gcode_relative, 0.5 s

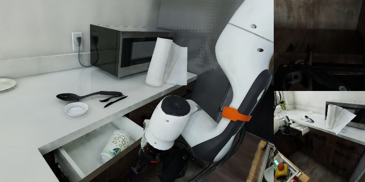R 384 345 -132, 23 -4 -97, -6 100 -6, 88. Camera 150 671 386, 62 -66 -43, -69 -72 11

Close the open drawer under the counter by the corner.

G91 G1 X63.1 Y5.0 Z-0.8
